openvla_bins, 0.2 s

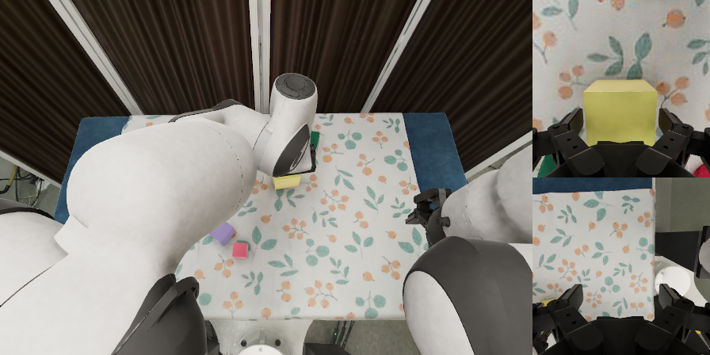R 239 115 454, 3 40 92, -3 92 -40, 85. L 53 -23 786, 1 41 91, -99 14 -5, 85. Camera 773, -2 -39 -92

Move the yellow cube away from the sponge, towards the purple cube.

128 128 128 128 128 128 255 128 129 131 128 128 128 255
